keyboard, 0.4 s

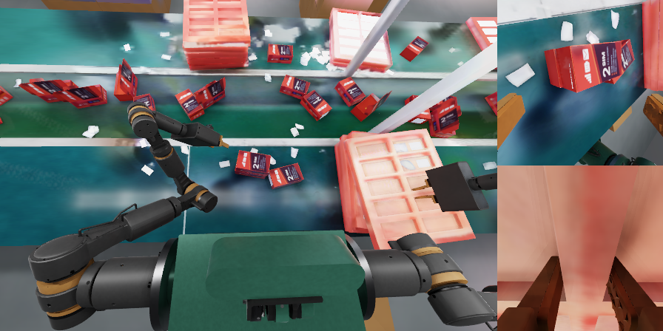R 649 647 111, -19 98 -1, 12 1 -99, 22. L -84 638 282, 64 77 2, 75 -61 -26, 72. Camera 857, 4 95 31, 100 -5 0

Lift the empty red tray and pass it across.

R> a88 f3 s15 e4 j1 x22
